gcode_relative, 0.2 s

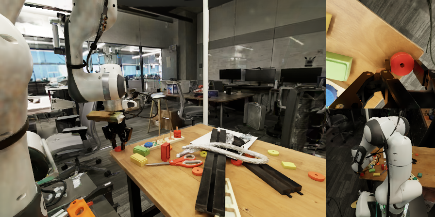R 324 332 15, 0 0 -100, -55 84 0, 36. Camera 76 -304 319, 60 77 -21, 78 -62 -3

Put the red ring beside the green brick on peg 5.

G91 G1 X-1.0 Y-0.8 Z1.0 A0.1 B0.0 C0.0 S0.0
